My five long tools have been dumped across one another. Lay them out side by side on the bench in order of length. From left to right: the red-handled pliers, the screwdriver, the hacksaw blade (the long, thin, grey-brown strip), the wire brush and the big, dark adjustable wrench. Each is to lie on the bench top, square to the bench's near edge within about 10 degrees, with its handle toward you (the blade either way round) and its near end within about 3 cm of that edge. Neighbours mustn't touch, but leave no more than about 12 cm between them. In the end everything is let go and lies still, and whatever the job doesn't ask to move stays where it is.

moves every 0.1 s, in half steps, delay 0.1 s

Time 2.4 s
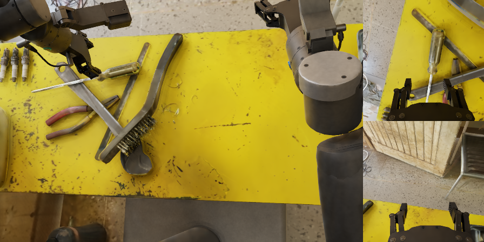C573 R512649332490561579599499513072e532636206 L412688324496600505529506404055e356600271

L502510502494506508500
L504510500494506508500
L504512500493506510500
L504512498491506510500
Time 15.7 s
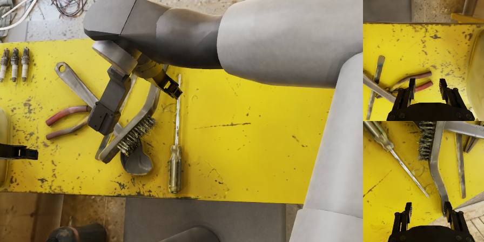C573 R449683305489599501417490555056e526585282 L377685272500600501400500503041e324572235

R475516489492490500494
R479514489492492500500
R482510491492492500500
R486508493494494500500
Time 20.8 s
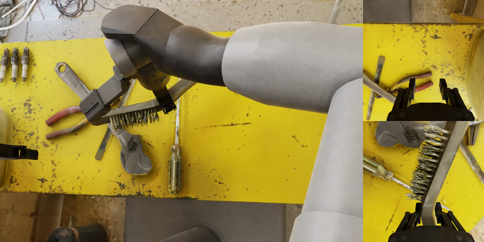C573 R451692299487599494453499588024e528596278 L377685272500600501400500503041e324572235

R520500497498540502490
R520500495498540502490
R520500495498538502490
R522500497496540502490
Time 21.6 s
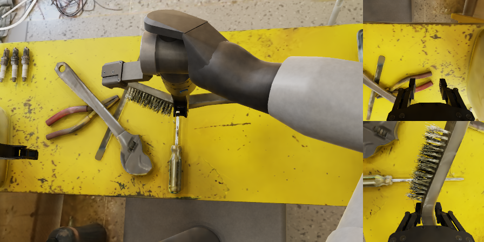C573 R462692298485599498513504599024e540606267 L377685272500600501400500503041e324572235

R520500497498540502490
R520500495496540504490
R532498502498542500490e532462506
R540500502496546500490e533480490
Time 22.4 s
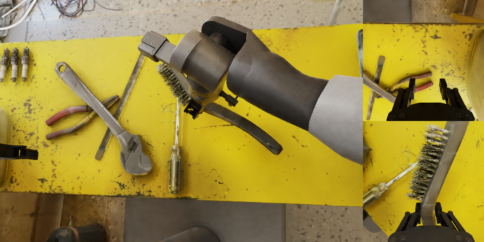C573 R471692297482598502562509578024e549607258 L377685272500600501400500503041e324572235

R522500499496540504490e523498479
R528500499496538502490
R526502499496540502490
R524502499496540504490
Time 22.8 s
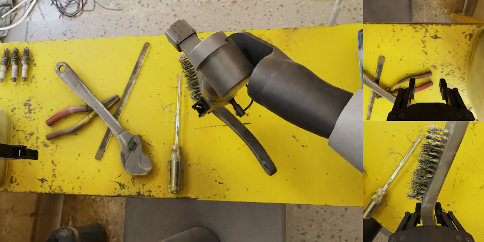C573 R476692297481598504581513557024e554608253 L377685272500600501400500503041e324572235

R524500499496540504490e525486483
R528502499496540504490e525484483
R528502499496538502490
R528510497496540504490
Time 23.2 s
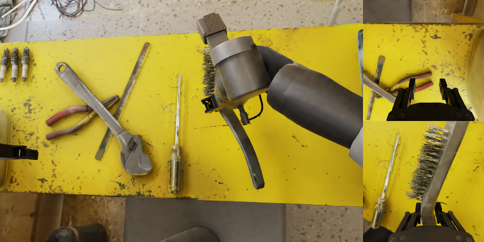C573 R482693296480598507595518527024e558607248 L377685272500600501400500503041e324572235

R524514497496540506490
R522530497496528502490
R512536499498516502490
R506536500498512502490
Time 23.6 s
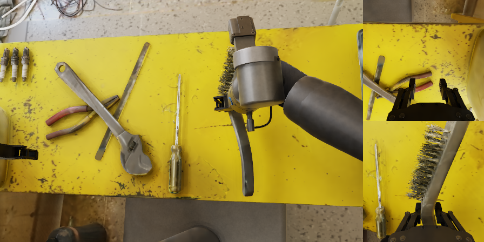C573 R486697296479597509598521507024e560608244 L377685272500600501400500503041e324572235

R506530498498510500490
R502518500
R500516500
R498516500
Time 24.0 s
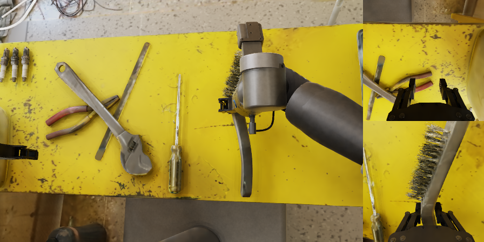C573 R486702296479597509598521503024e560610243 L377685272500600501400500503041e324572235

R500518500
R500516500
R500516500
R498518500
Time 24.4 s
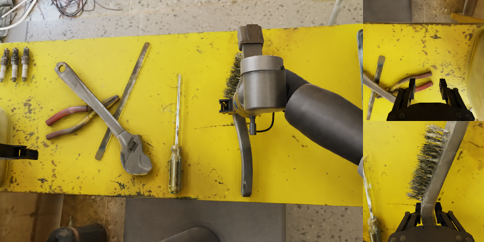C573 R486705296479597509598521503024e559610243 L377685272500600501400500503041e324572235

R498512500
R498504500
R500502502
hold
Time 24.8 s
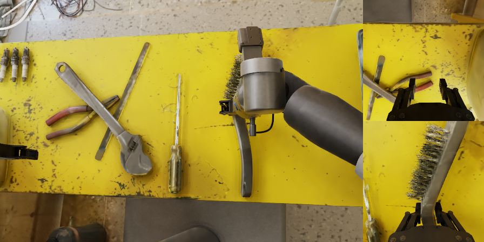C573 R486706296479597508598521503024e558611243 L377685272500600501400500503041e324572235

hold
R500502502500500500517
R500500500500500500517
R500500500500500500515
hold
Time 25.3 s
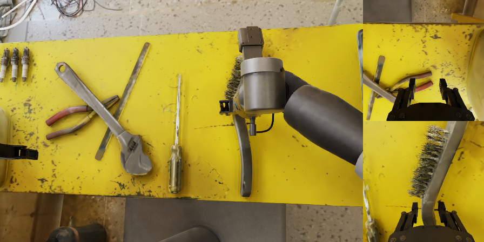C573 R486706296479597508598521503037e558611243 L377685272500600501400500503041e324572235

hold
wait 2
R504476498
R510450495
R486432495504492500500
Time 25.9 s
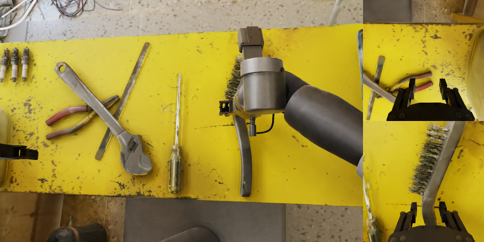C573 R487702295479597508598521503039e559610243 L377685272500600501400500503041e324572235

R460428492508484498500
R432452491510480501500
R424480492508478500500
R428498490506480498500
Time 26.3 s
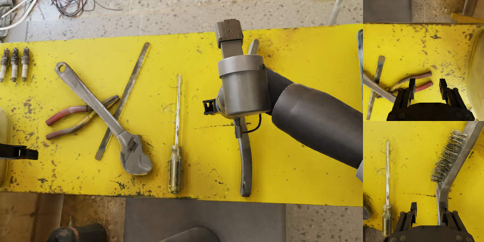C573 R479693294479597511597519514039e559609245 L377685272500600501400500503041e324572235

R430500492508480496507
R428500492508480496507
R428500490508480498505
R430500492508480498500
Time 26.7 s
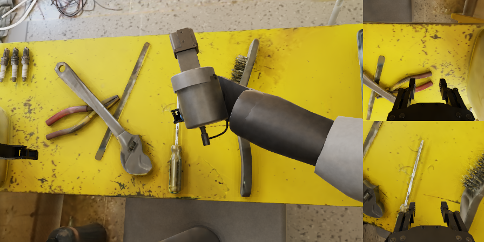C573 R464692293479597514595516528045e550614251 L377685272500600501400500503041e324572235

R430500492508480496500
R432500492506480496500
R432500492506480496505
R430500494508480494505
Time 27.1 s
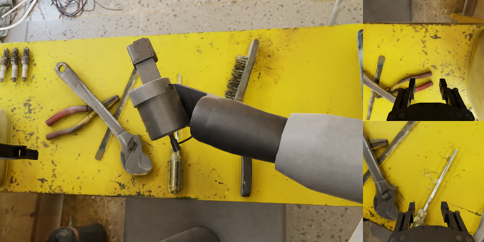C573 R448692291479596516589512543047e538618257 L377685272500600501400500503041e324572235

R430500494508480496500
R432500492508480496500
R434502495508482494500
R436500493508482496500
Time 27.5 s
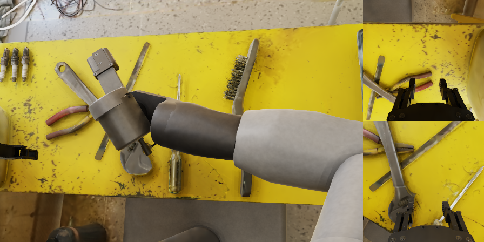C573 R434692290479596519583507556050e527619261 L377685272500600501400500503041e324572235

R462500496504488496500e465490522
R470502498502492496505e471486523
R470500500504492498505
R468500496504490498500
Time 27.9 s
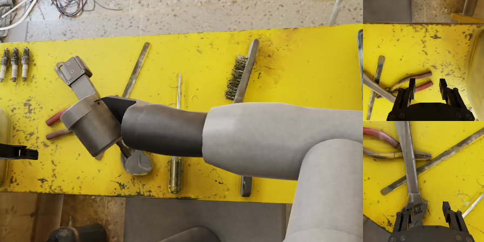C573 R427692289479596521579504561052e520619265 L377685272500600501400500503041e324572235

R476502499504492498500
R480500499502494498500
R484502497502496498500
R486500499502496498500e483486515
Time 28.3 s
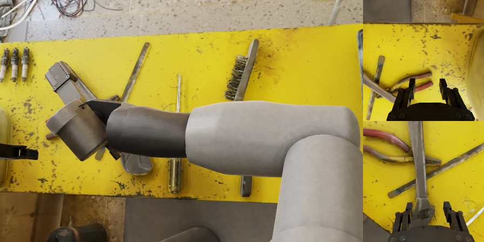C573 R422692289479595522576502565054e515618266 L377685272500600501400500503041e324572235

R486502499502496498500e485484515
R488500501502494498500
R488500497
R494500500
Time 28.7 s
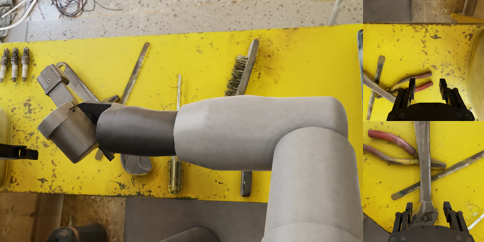C573 R419692288479595522574500567054e512616268 L377685272500600501400500503041e324572235

hold
hold
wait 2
R498514504
R496526506
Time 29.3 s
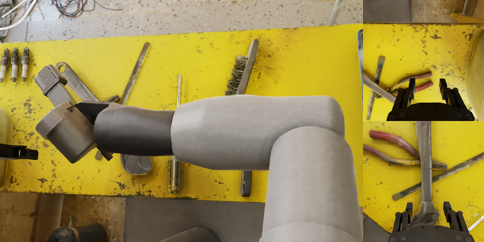C573 R418692289479595522574500568054e511616268 L377685272500600501400500503041e324572235

R493540510
R489550509
R489554511498500498500
R491554512
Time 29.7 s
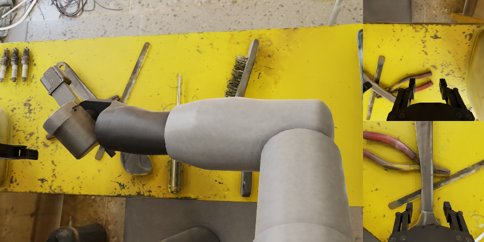C573 R416702291479595522573500568054e507617267 L377685272500600501400500503041e324572235

R493540510
R498530504
R498514502500500500460e493512488
R500506500500500500460e499512490
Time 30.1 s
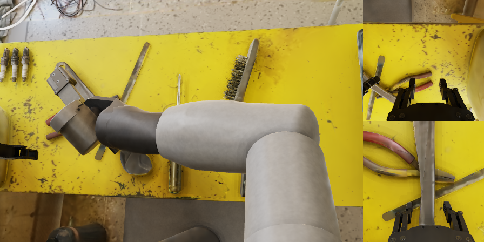C573 R415708292480596522573499568044e504618266 L377685272500600501400500503041e324572235

R498500498498502500460
R502500502500502500471
R502500502500502500471
R502500502500500500471
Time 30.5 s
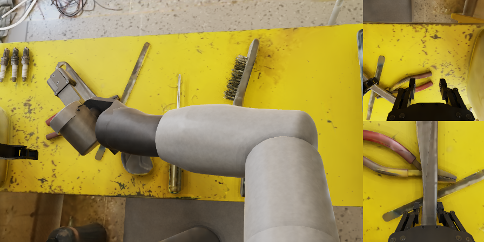C573 R415708292480596521573500568030e504619266 L377685272500600501400500503041e324572235

R502488502
R502474502
R496450502
R488430501
R488424501
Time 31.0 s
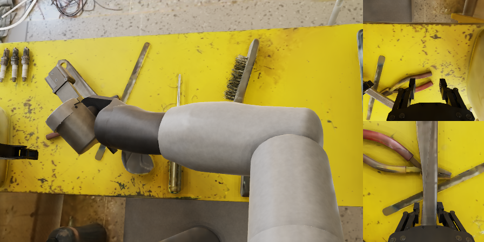C573 R416701292482596521573499568030e506619266 L377685272500600501400500503041e324572235

R492426504e510496505
R492452504e506500500
R490480501
R494496496
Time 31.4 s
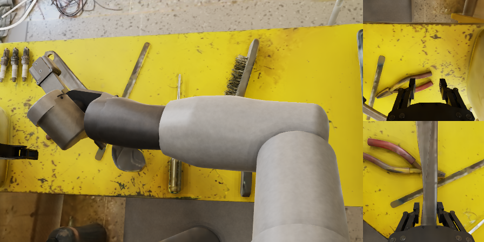C573 R416692293481596522573499568030e507618267 L377685272500600501400500503041e324572235

R494496498
R494494498
R494494498
R494494500
R496496500
R498496500
hold
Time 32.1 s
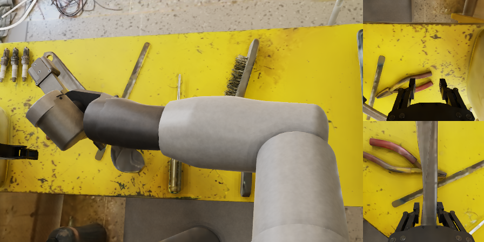C573 R416692292480596521573500568030e507618267 L377685272500600501400500503041e324572235

hold
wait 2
R514502503500492498490
R528502503500482494490
R548502506503472490490
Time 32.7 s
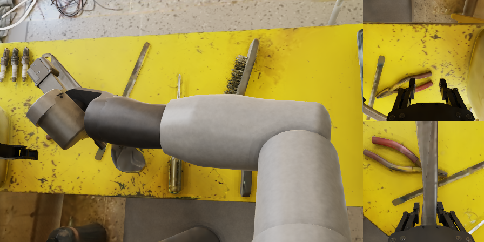C573 R418691292480596520569499573030e510616269 L377685272500600501400500503042e324572235

R558500507503466490490
R562500507501462490490e544442538
R564500509501462490490e540430542
R565500513503462488490
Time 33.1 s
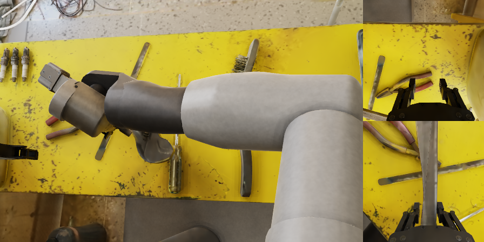C573 R427691292481597515551497586030e516609273 L377685272500600501400500503042e324572235

R567502511503462488490
R564502507501462490490
R564502509500464492490e518408533
R567502511500464492490e512402533
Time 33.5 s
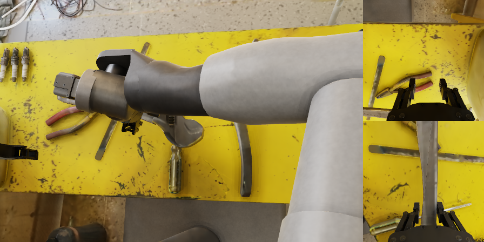C573 R439691293483598510525494597030e522596279 L377685272500600501400500503042e324572235

R571500516501462490490
R569502514501462490490
R567502511500462492490
R568502509498462494490
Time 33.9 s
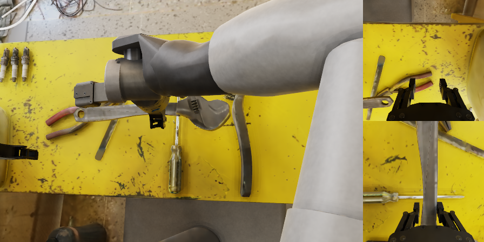C573 R452691295486599505493494600030e525578284 L377685272500600501400500503042e324572235

R570502510498464494490
R569502512498464494490
R569502512498464494490e528478493
R569502512498462496490e537488490
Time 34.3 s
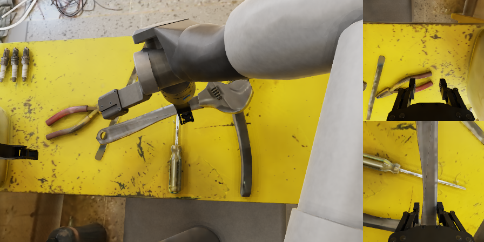C573 R462691296488599500469496595030e526570284 L377685272500600501400500503042e324572235

R566502509498464498490
R564500507496464498490
R568500509496464496490e537498486
R569502512498464496490e547508482
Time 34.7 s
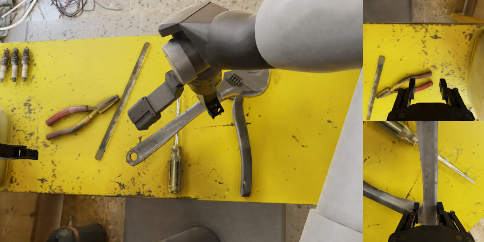C573 R474691297490599495443498582030e532566282 L377685272500600501400500503042e324572235

R564502511496466500490
R560502507496464500490
R569502512496466498490e539508480
R571502512496466500490e549518477
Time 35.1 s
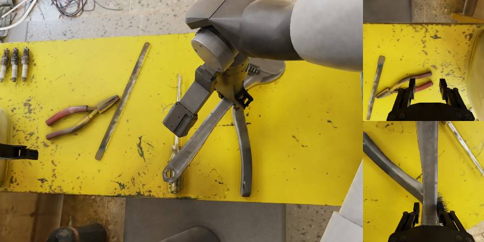C573 R488691298493599489420501560030e539566279 L377685272500600501400500503042e324572235

R564502509496466502490
R562500507496464502490
R566500507494464502490e535518478
R569502512494466502490e541528474
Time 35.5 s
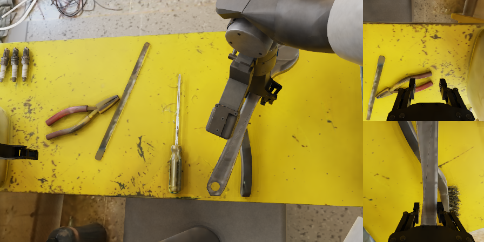C573 R498691299494599484408501539030e545568276 L377685272500600501400500503042e324572235

R564504509496468504490
R562504507496466504490
R566504507494464504490
R560528507494472502490e517542485
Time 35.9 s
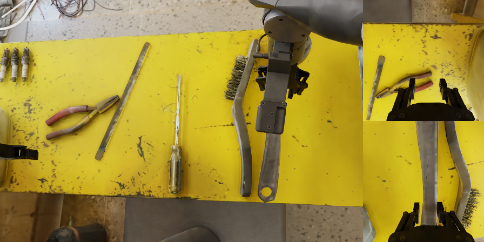C573 R510691300496598479401498513030e550572272 L377685272500600501400500503042e324572235

R548550506496480500490e511560487
R526542497496490502490
R510536499
R504536502
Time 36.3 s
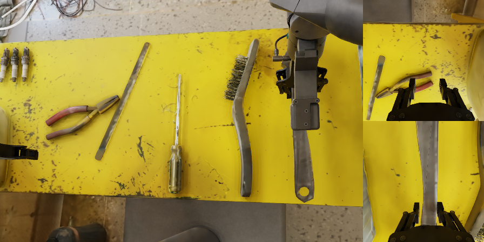C573 R517698301498597477400498499030e551579271 L377685272500600501400500503042e324572235

R504538498
R506532498
R506524500
R506520500
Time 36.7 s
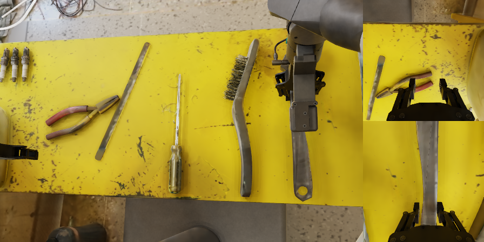C573 R517705301498597476400497499030e548583272 L377685272500600501400500503042e324572235

R506518500
R506516500
R506516500
R506516500
